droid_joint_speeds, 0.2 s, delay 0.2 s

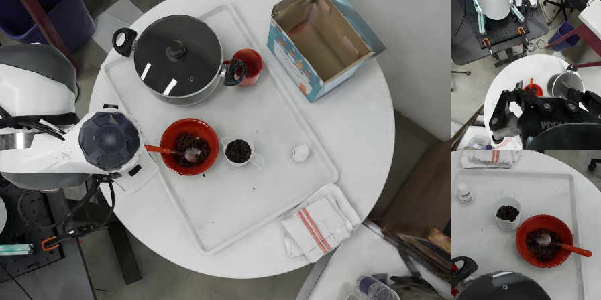R joints -3 -10 -5 -140 14 115 8, 397 -3 344, -20 28 -94, 42 89 18, 88. Camera 553 -243 1102, 7 19 -98, 93 -37 0

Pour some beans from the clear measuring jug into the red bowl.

[-0.02, 0.45, -0.02, 0.36, 0.03, 0.06, 0.11, 0.00]
